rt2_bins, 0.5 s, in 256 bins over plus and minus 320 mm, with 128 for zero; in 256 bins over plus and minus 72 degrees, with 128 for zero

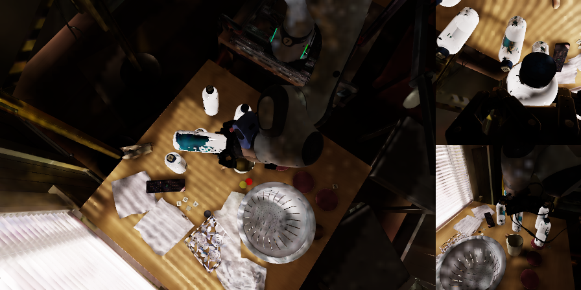R 563 10 288, 12 -59 -80, 88 44 -20, 62. Camera 707 116 1009, -19 -14 -97, -56 83 -1

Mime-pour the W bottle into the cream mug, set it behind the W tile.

0 128 143 96 107 122 150 188
